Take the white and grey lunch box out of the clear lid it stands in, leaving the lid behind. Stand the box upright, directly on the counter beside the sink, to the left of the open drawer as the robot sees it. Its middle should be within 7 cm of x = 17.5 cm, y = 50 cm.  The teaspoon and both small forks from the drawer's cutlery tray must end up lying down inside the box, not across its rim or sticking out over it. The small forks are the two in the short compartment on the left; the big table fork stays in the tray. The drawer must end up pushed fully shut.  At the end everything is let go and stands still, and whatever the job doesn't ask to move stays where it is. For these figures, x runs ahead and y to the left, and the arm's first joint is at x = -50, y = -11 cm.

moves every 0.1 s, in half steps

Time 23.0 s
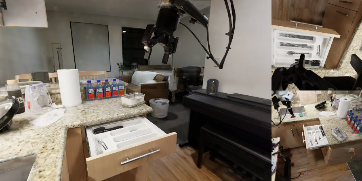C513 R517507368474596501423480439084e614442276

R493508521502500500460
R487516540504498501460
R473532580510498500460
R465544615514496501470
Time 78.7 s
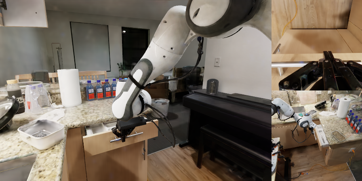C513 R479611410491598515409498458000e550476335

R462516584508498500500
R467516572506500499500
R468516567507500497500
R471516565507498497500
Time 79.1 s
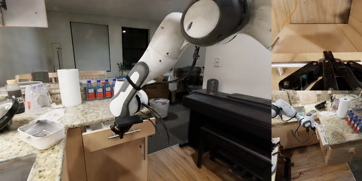C513 R476611417490598517409498458000e549481338

R470516567507498497500
R467514570508498500500
R465512578510498502500
R461510588512498503500
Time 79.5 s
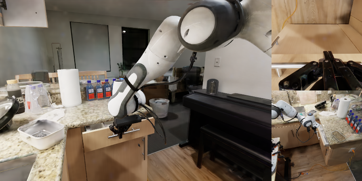C513 R475612419492598516409499458000e548484339

R460508593513500505500
R459506597517500506500
R459506597524500510500
R459506595530498513500
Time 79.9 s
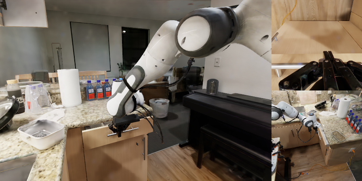C513 R473612423491598517409499458000e547486340

R459508597540498515500
R459508595545500517500
R463508590549500518500
R467510581547500517500
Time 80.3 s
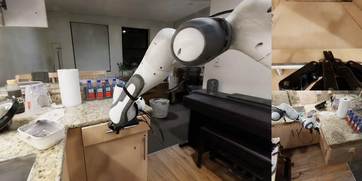C513 R468613434481592535410498457000e544491340

R472510565542500514500
R476512550535500510500
R474516539521500505500
R470518532514500501500
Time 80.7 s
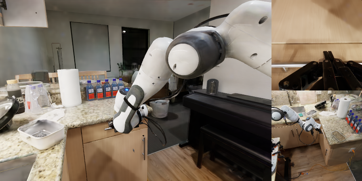C513 R466612441476585548409498458000e541496338

R474518525508500500500
R477516519506500499500
R479512518506498499500
R482510516506498499500
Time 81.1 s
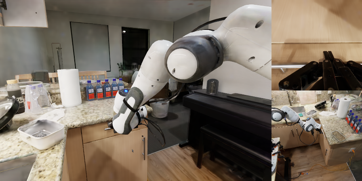C513 R466613442476584548409498458000e540498339

R482510516506498499500
R482508516506498499500
R484508517506500499500
R487502513
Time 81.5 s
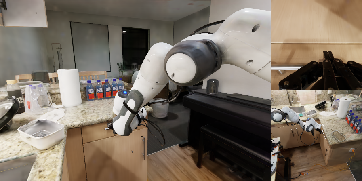C513 R465615443476584549410499457000e540500339

R489498510
R490492508
R492490506
R494488507
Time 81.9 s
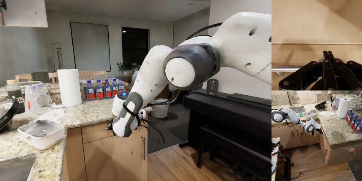C513 R464616443477584550409500458000e539502339

R506478483500500500500
R517468461496500499500
R534442426491500496540
R550418392485500494540
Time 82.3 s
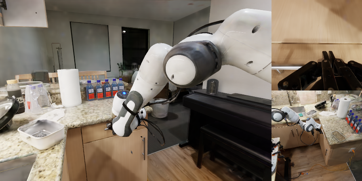C513 R464613441477584550410500457008e540498337

R562386373478500491540
R571364362472500487540
R577368364471500483540
R576380366469498483540
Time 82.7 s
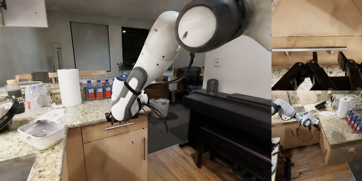C513 R468594432479587544408499460046e545480331

R569414378473496485540
R562444393476494486534
R551478413482492490524
R539500429486492491515
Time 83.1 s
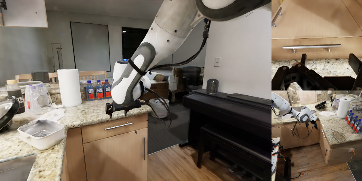C513 R472582424482591539408499461081e552468326

R532512440490492491506
R527514447490492491500
R524512450491492494500
R521508452491492494500
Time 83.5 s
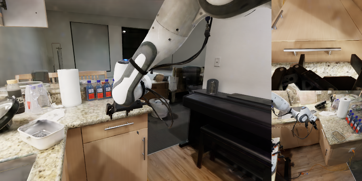C513 R474584422483591537409499459084e552467325

R521506455491494494500
R518504467493496496500
R513502480
R508502492
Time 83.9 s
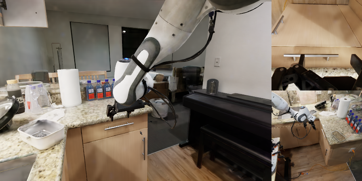C513 R476584417484593534410500457084e554464324

R504504501
R499504504
R497504505
R496504507
R496502507
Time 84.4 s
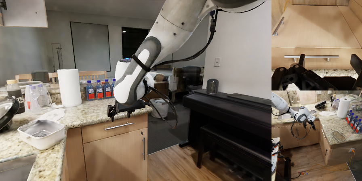C513 R477584416484593533410500457084e555464324

R496502507
R494502507
R495502505
R493502504
R493502504
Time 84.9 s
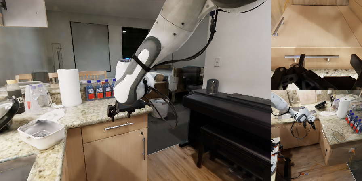C513 R477584417484593533410500457084e555464324

R495502505
R497504505
R497504505
R497504503
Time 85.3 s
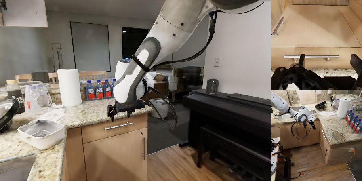C513 R476584417484593533410500457084e555464324

hold
hold
hold
hold
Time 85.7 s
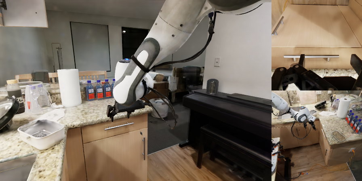C513 R476584417484593533410500457084e554465324

hold
hold
hold
hold
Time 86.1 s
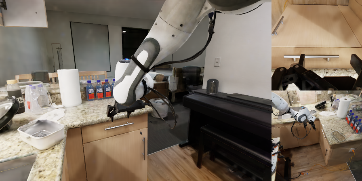C513 R476584417484593533410500457084e554465324

hold
hold
hold
hold
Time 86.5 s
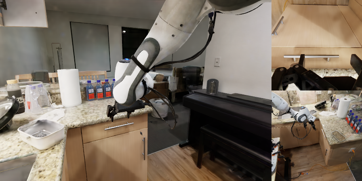C513 R476584417484593533410500457084e554465324

hold
hold
hold
hold
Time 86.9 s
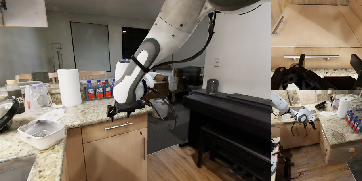C513 R476584417484593533410500457084e554465324

done
